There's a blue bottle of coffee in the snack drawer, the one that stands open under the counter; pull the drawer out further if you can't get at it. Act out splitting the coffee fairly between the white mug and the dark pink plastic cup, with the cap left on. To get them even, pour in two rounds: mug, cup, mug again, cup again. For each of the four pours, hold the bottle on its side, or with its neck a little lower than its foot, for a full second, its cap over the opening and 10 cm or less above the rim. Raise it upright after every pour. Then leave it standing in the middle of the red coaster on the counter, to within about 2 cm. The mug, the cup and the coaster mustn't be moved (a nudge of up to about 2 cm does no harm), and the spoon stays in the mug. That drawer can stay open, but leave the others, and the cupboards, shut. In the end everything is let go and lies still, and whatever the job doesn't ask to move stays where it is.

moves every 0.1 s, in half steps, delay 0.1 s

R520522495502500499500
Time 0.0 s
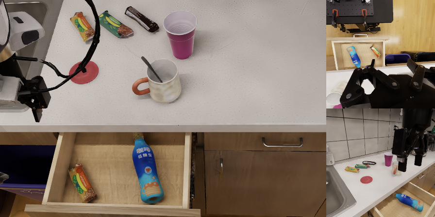C555 R410656352487598485401488508087e446556250

R540546491503500497500
R556562488505500496500
R568574485506498495500
R574576484508498494500
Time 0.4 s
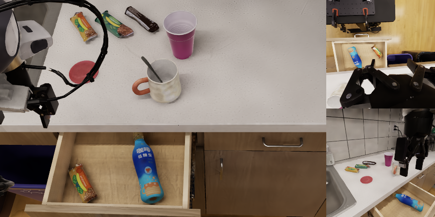C555 R415663351488598486401489509087e446556250

R571574483508496494500
R571574481508496494500
R569574482508496494500
R567572483508496494500
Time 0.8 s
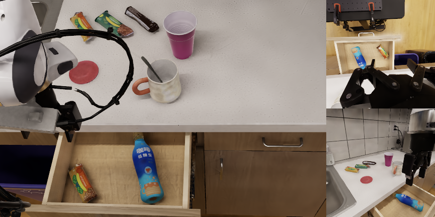C555 R423673349490599488401491509087e447556250

R563576485508496494500
R561580486507496492500
R560580486507496492500
R556584488507496492500
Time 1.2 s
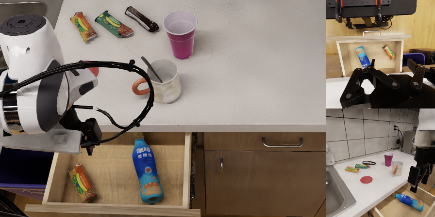C555 R431685347492599492401493509087e447556252

R555586491506496495500
R553586492506496495500
R549590491506496493500
R547592492506496493500
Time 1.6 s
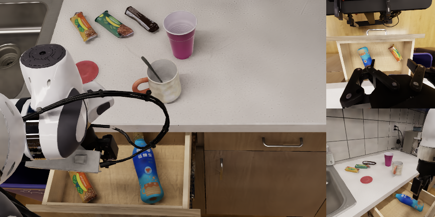C555 R437697345495600495400495508087e447556258

R541592493506496493500
R535594495506496493500
R531598497504498494500
R528596498505498496500
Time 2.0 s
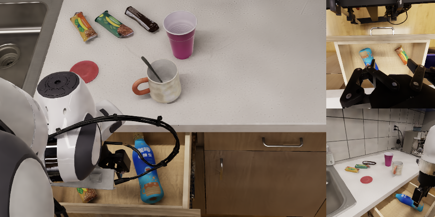C555 R442711344498600498400498507087e448558270

R522600499
R518602501
R513602501
R509586500
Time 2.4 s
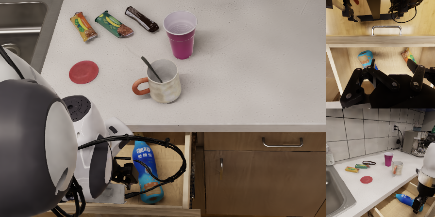C555 R445726343499600500400499506087e448564286

R505568502
R503542492
R500522480
R499506454
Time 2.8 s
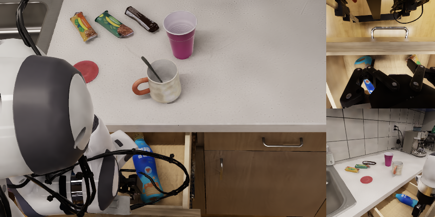C555 R445735341499600499400499506087e448569296

R497498429
R498494433
R498492433
R497490425
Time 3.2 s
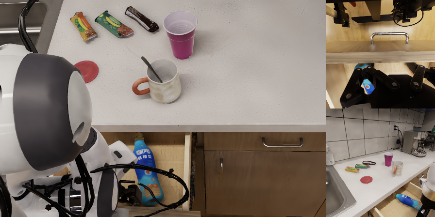C555 R445736336499600501400499506087e448569297

R499490428
R499490435
R499490448
R500490461
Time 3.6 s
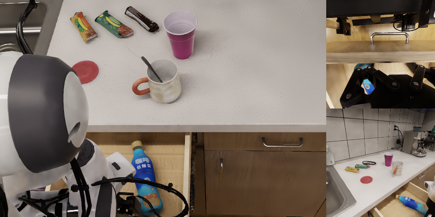C555 R444736329499600501400499506087e447569296

R501488473
R502488479
R509486505497496497500
R515484528493492494500
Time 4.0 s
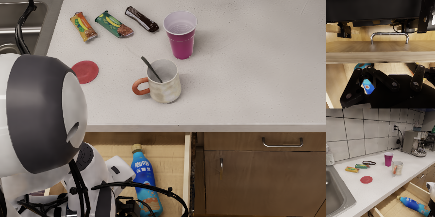C555 R444736327499600500400499506087e447568295

R523482551490486493500
R528480573488482492500
R535478583488480492500
R539480583488478492500
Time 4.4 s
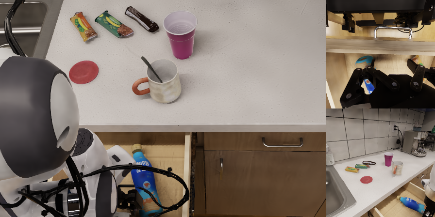C555 R446735332502600496400502501087e446568294

R543480581488478492500
R544482579488478492500
R534488557489484496500
R532494551489484496500
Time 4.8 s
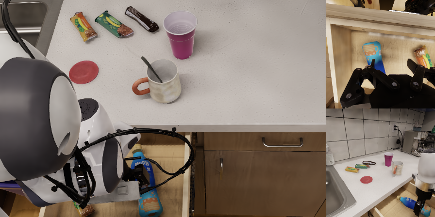C555 R451732343506600492400505493087e446568294

R531500545489484496500
R534502546489484496500
R531504539491488495500
R529506535491490495500
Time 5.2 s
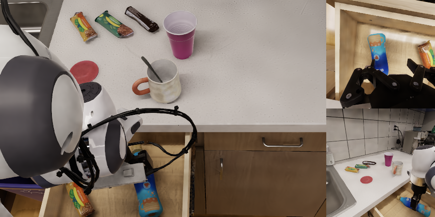C555 R454730349508599489401506487087e446568295

R526508530492490497500
R525508526492490497500
R525510526492490497500
R526508523494490496500
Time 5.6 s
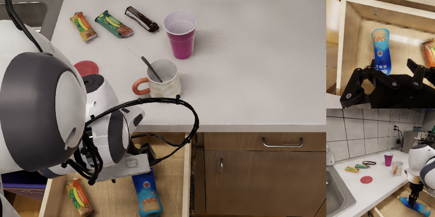C555 R456731353509599487402507484087e447570297

R524508524494490496500
R524508524494490496500
R522506519495492498500
R517506514495494498500
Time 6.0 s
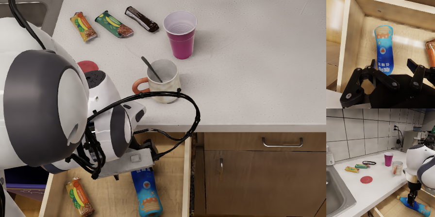C555 R458731355511599487402508482087e447571299

R516504511495494498500
R515504509495496498500
R514504507496496500500
R512502508496496500500
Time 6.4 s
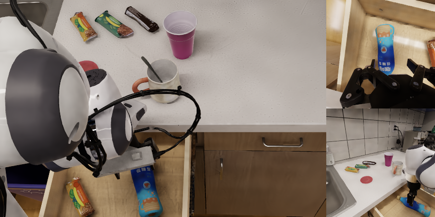C555 R458732356511598486402509481087e447571300

R511502506
R507502506
R502502504
hold
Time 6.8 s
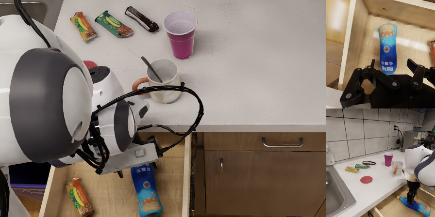C555 R460732357512598485402508479087e447572301

R496500500
R495500498
R495500498
R497500497
R497498499
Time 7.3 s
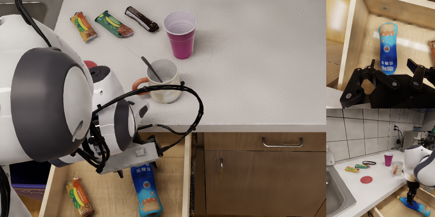C555 R460732357512598484403508479087e447573301

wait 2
R505524496
R508550494500498500500
R512574492
R511590495
R509580500
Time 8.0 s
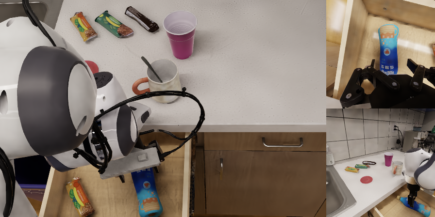C555 R461737354512598483403508479087e447575304

R507566506
R505542511
R504524514
R502512514506498499460
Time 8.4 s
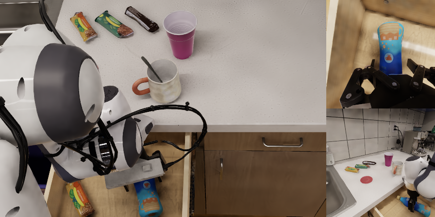C555 R462746353512598482403508478087e447581311

R501506513506498499460
R502504510504498500460
R502504510504500500460
R502504510504500500460
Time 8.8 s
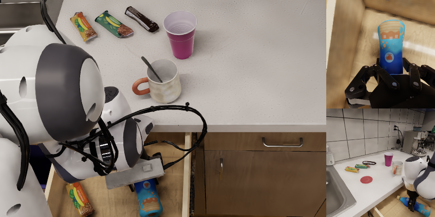C555 R462747354512598483403508478062e447582312

R501504506504500500460
R501504506504500500460
R501502506504500500460
R501502506
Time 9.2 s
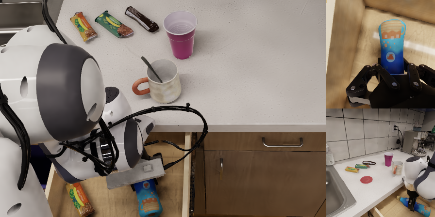C555 R462747354512598484403508478058e447582312

R500502504
hold
hold
R499492503499506498490
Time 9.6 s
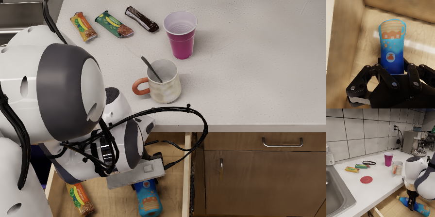C555 R462747355512598485403508478058e447582312

R499480503501510497490
R495474504502528495490
R493466503504544494490
R487460499505556491490
R481458493505560491490
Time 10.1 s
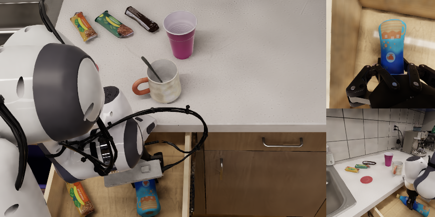C555 R463746356512598486401511492058e446581311

R476454485505562491490
R474452477503562492490
R475448468501562493490
R475444463501562493490
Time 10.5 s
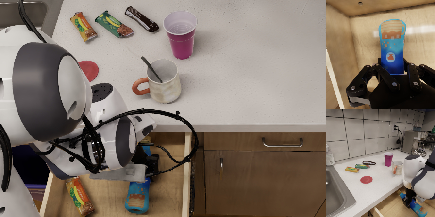C555 R460744358513598488403515517058e442580310

R476440460501564493490
R477436458501564493490
R476432456501564493490
R476430456500564491490
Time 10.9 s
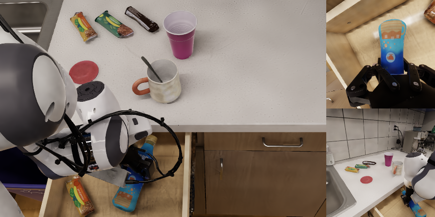C555 R458739357514598489412518544058e438577305

R478424455501562488490
R478422455502560486490
R480416456504556480490
R485414456506552475490
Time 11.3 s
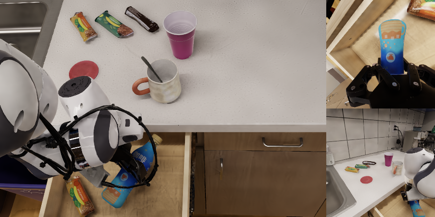C555 R457732355519598489430521568058e433572299

R490408458508548468490
R495406459509544465490
R498402461511538460490
R504400465512534459490
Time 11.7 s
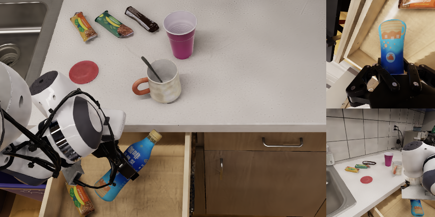C555 R456719354537593492451526583058e430567288

R510398469513530457490
R515394476514528454490
R521388484518524452490
R525384493520520452490
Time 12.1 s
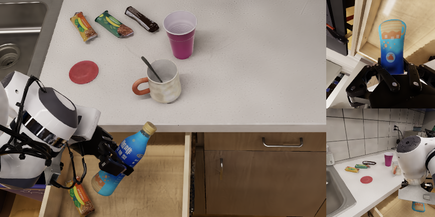C555 R457709353554584494465528589058e430563281

R529382500522518451490
R532382503521516449490
R534384507524514450490
R534386511527512448490
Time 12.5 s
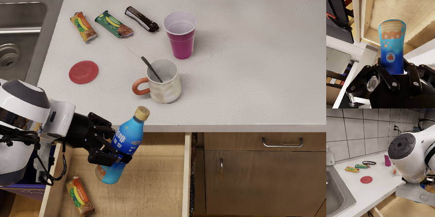C555 R461695355573569499477525594058e432561276

R533390516530510449490
R531392519530508449490
R530400522532506449490
R528406527533506446490
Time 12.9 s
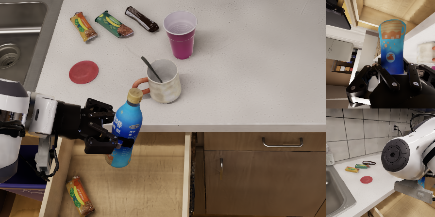C555 R465682359586550506484516597058e430562275

R525418532534506443490
R522426539534506443490
R514442527524506456490
R509456516517504468490
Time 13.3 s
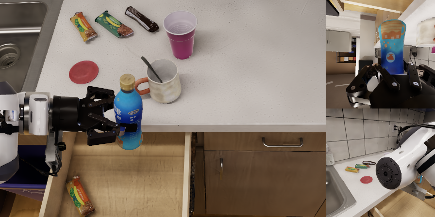C555 R468673365595529512487504599058e422565277

R503464503508504479490
R503464497507506486490
R503464492504506489490
R502466490505506491490
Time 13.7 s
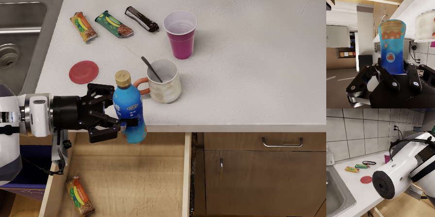C555 R469672367597521513486501599058e416568279

R502472490503506492490
R502480490502504495490
R502488490
R501496493
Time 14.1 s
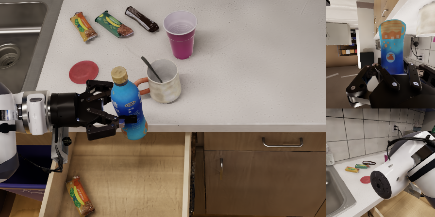C555 R469668366598517511488500599058e416568279

R502500495
R500502496
R500502496
R502502495
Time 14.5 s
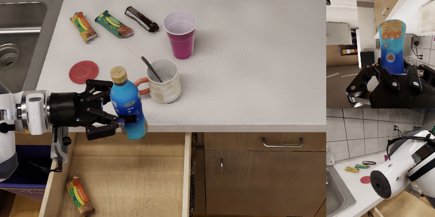C555 R469668366598516511489499599058e416568279

R503502497
R503504497
R503504497
hold
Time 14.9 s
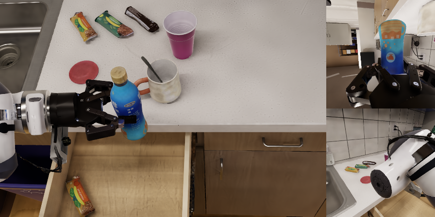C555 R469668366598517511489500599058e416568279

hold
hold
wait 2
R523500518487492499490
R546498534474484496490
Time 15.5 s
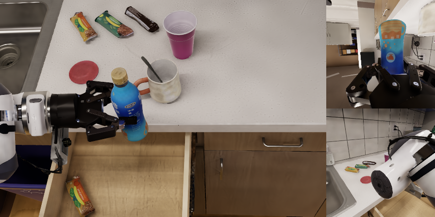C555 R469668366598517511489500599058e417567279

R567500547462478493490
R580504552456476494490
R585504552451476493490
R583502553451476493490
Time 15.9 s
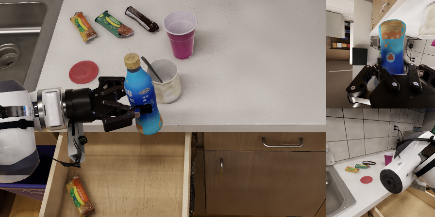C555 R478667372597514519479516597058e419567281

R575502550453476493490
R564502544456478495490
R554502537461482496490
R535502524472488497490
